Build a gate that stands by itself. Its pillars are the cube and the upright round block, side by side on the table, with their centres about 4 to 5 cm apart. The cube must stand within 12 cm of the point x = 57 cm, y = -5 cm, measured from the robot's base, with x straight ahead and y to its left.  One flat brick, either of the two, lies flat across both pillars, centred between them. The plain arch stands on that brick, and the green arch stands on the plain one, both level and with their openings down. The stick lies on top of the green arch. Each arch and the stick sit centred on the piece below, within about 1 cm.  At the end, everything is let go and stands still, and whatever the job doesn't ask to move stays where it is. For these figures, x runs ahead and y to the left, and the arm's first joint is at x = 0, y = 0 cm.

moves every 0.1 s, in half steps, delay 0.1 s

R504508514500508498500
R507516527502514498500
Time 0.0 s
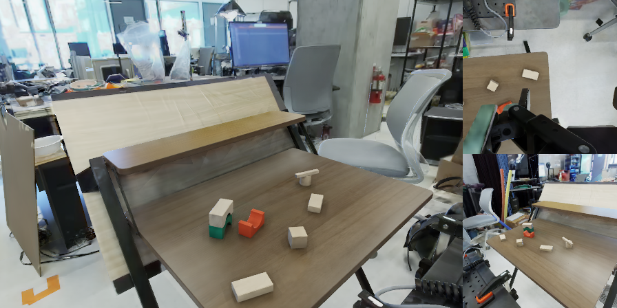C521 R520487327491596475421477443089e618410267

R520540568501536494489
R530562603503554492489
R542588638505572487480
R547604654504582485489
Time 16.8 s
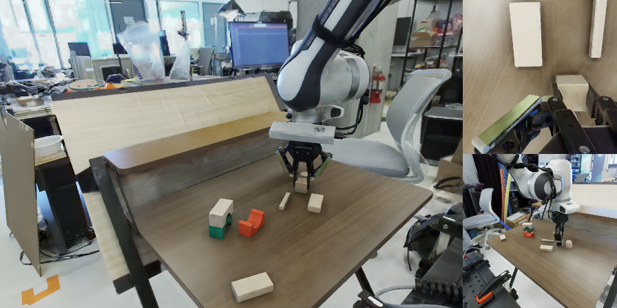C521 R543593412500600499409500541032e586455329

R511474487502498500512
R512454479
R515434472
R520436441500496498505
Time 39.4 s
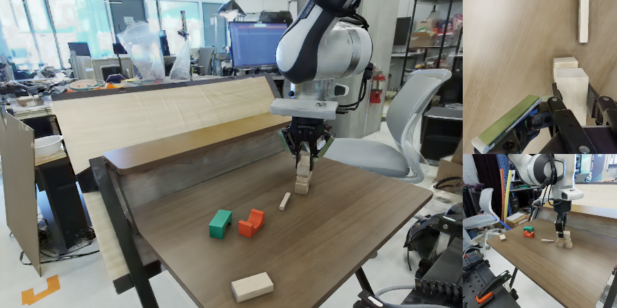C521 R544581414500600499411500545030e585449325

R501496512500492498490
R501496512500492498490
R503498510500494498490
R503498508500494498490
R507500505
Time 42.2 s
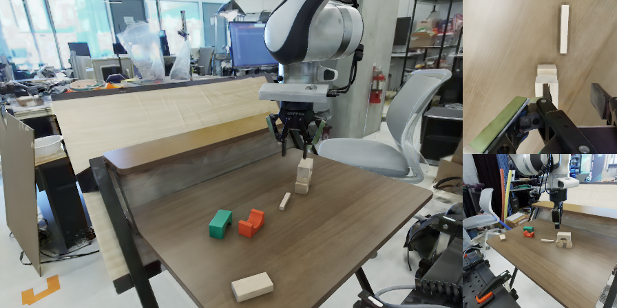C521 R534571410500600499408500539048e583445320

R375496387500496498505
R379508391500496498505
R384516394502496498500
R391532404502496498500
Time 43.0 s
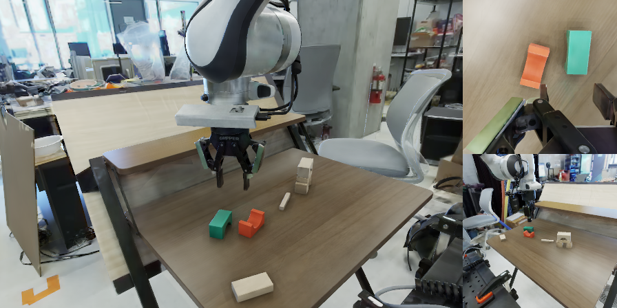C521 R498576378502600497405503530053e569447310

R472554503506504503500
R483534512506504503500
R487518513506504503500
R489508511504504504500
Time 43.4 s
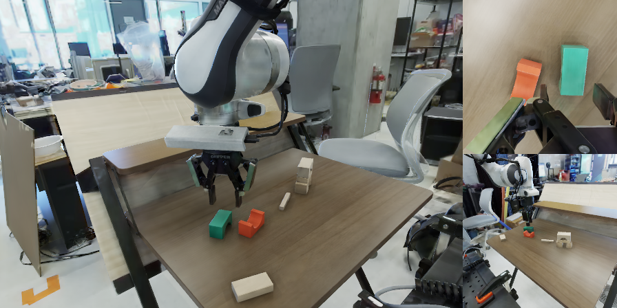C521 R495583376503600497405504529053e566452311

R489502511504504504500
R491504509504504504500
R493504507504504504500
R495506507504504504500
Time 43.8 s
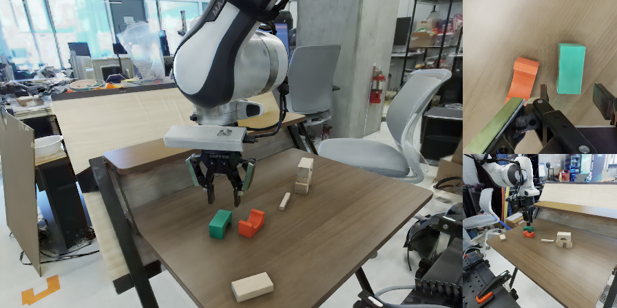C521 R494583377502600497405503530053e566453311

R496506502
R500504500
hold
hold
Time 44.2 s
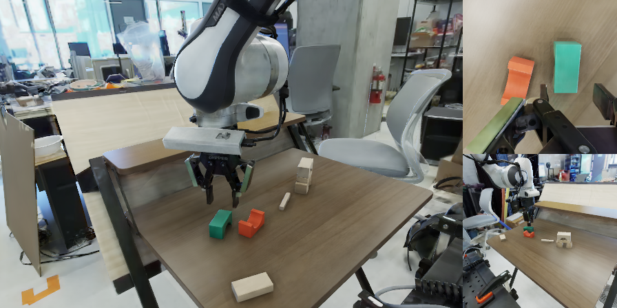C521 R493584378501600499405501531053e565453311

R502498498
R502498496
R504498496
R504498496
R502498496
R502496498
R502496498
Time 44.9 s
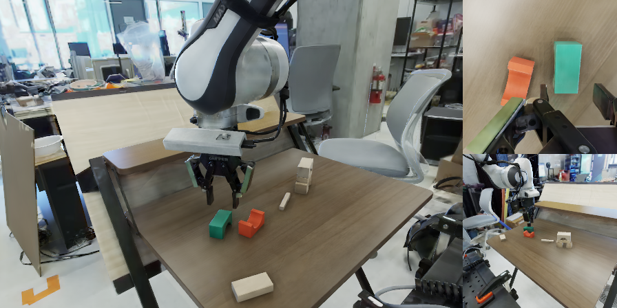C521 R493584378501600499405501531053e565453311

R502496498
R500508498500502500491
R498518500500504500491
R500524498500504500492
R500528498
R498526500
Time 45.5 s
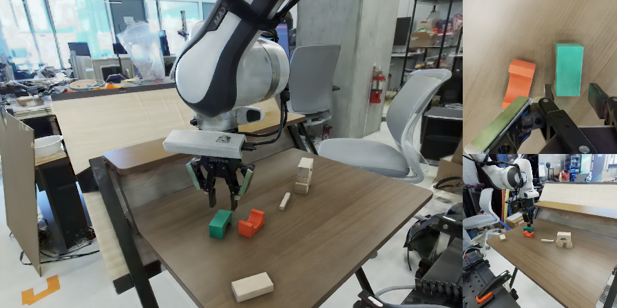C521 R493585377501600499405501532044e565453311

R496520502
R496514504
R494512505
R494510505
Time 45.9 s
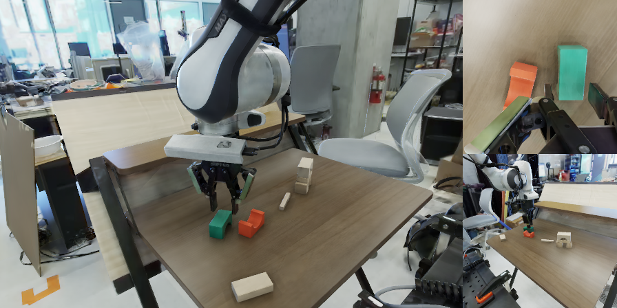C521 R494587377501600499405501533044e565454311

R494510505
R493516507
R491522509
R491528509
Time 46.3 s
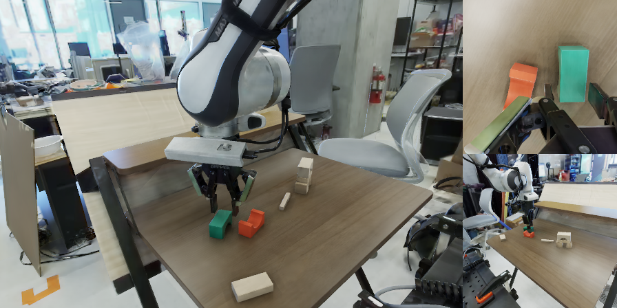C521 R494588377501600499406501533044e565455311

R491532509
R494526505
R496520502
R496510502
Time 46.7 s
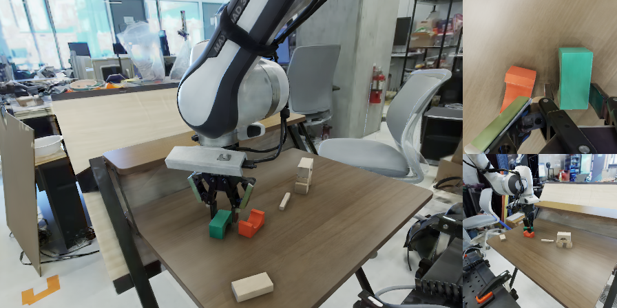C521 R494593377501600499405501533044e563458312

R496502502
R494498505498500502494
R494498505498500502494
R494498503498500500490
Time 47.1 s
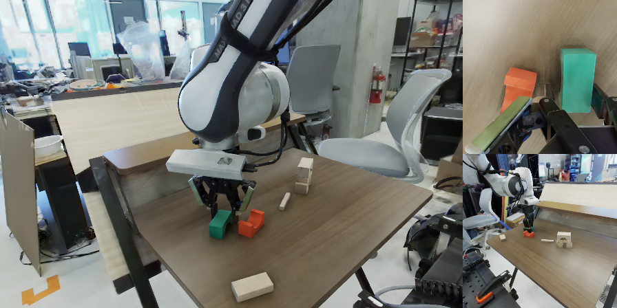C521 R494594377501600500405501533041e563458312

R496498502498500500495
R496498502498500500463
R498500500498500500467
R507486493498500500469
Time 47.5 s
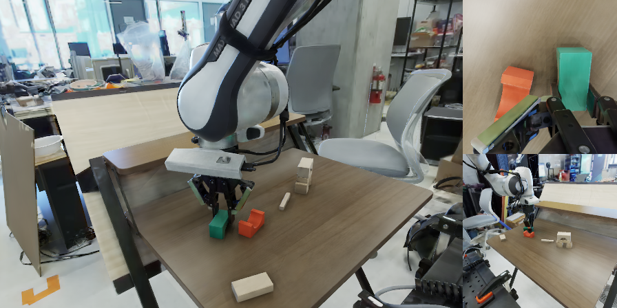C521 R493593378501600500406501533030e563458312

R517472486498500500471
R521434486498500500471
R524398483498500498471
R551372502
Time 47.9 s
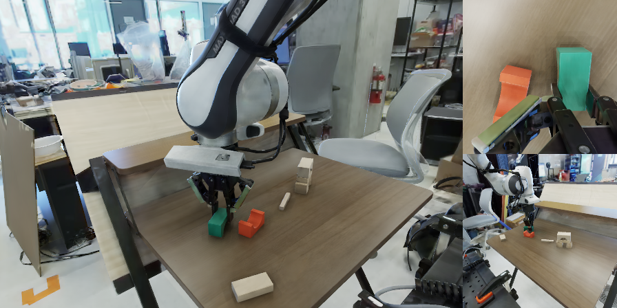C521 R492591378500600500406500533030e564457312

R576360518
R608374546498502496490
R626396566
R640424579496502498490
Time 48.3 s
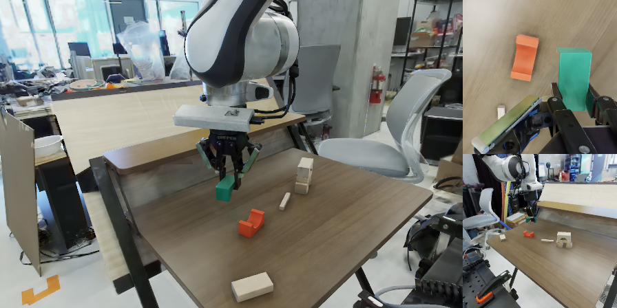C521 R497575384500600501406499535030e569448310

R642446583494502499490
R642462581494502499490
R640472579494502499490
R633482578
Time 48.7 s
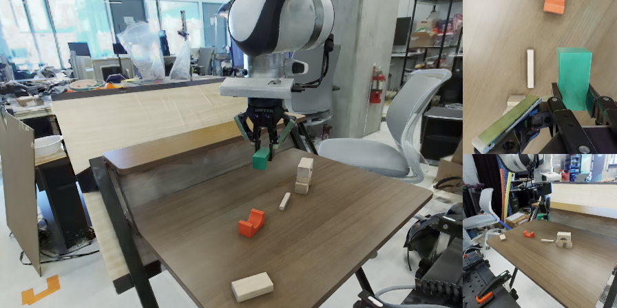C521 R520566403500600501408500538030e579443315

R627488578496502500490
R610500570
R596512564
R563528543
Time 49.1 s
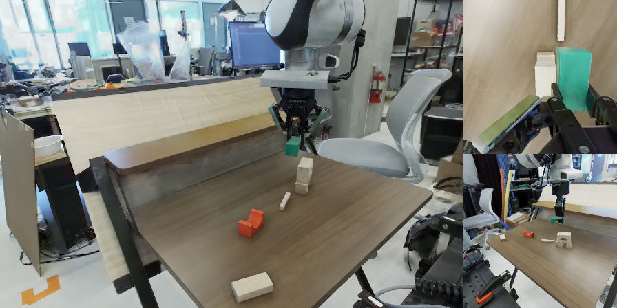C521 R540565416500600501409500541030e585443320

R537538528
R513538511
R500534504
R494524503
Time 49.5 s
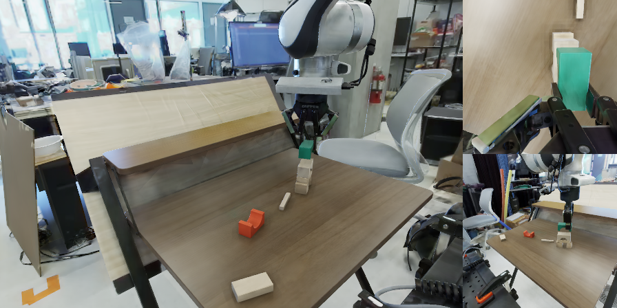C521 R548570421501600499409501541030e587447324

R494514503
R494506503
R496500502
R496498502
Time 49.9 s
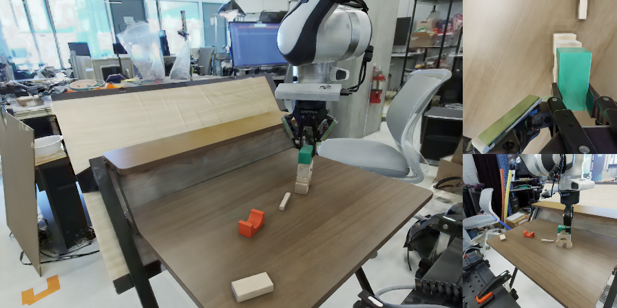C521 R548573421501600499409502541030e586449325

R496498502
hold
hold
hold
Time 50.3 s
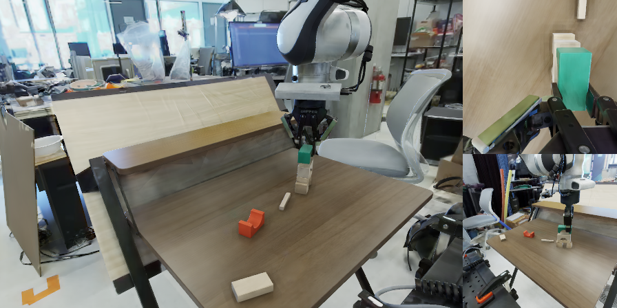C521 R547573421501600499408501540030e586449325

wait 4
R500506496
R499510494
R499512494
R500512496
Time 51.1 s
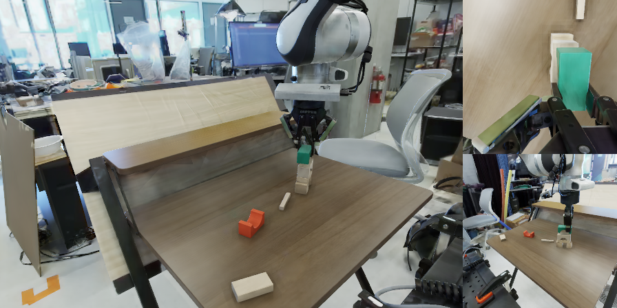C521 R547573421500600499408501539030e586449325

R502508496500502498518
R502504496500502500518
R505490489500502500518
R508476483500502500512
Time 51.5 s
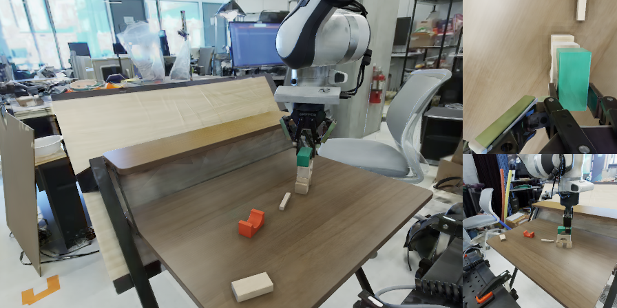C521 R546575421500600499408501539040e586449325

R509450475
R509424469
R482420444498502498495
R457428418498502496495
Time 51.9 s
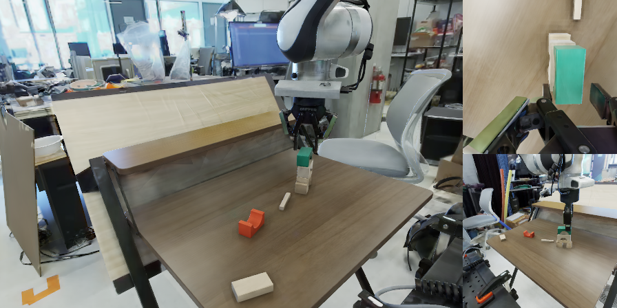C521 R546570421499600501408499539047e586447324

R435472388495502494488
R425514371495504494492
R439560382495504494494
R455590406499504494500
